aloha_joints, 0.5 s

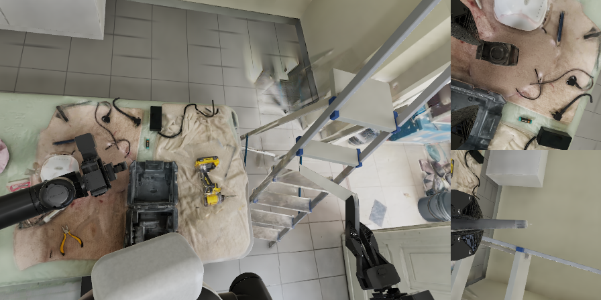R joints 46 -14 -108 -132 -57 42 65, 167 -558 576, 98 8 -19, 11 -98 15, 10. L joints -60 50 -81 -118 132 0 75, 444 122 208, 39 -3 -92, 27 -95 15, 84. Camera 144 5 1239, 33 -29 -90, -10 -96 27
[-1.043, 0.877, -1.405, -2.064, 2.298, -0.005, 1.313, 0.91, 0.804, -0.237, -1.882, -2.304, -0.988, 0.733, 1.141, 0.11]

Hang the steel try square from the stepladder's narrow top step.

[-1.057, 0.900, -1.484, -2.068, 2.180, 0.063, 1.365, 1.00, 0.779, -0.339, -1.990, -2.187, -1.104, 0.952, 0.962, 0.00]
